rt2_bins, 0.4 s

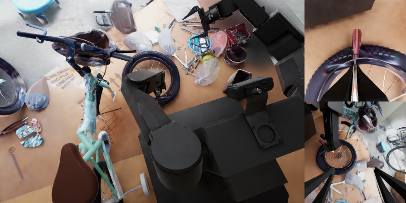R 525 -93 473, 15 82 -55, 83 20 52, 95. L 370 111 96, -43 17 -89, 33 95 2, 8. Camera 36 256 1075, 29 -10 -95, -31 -95 0

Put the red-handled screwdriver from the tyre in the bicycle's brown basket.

0 128 128 128 128 128 128 13 121 137 165 97 83 152 255
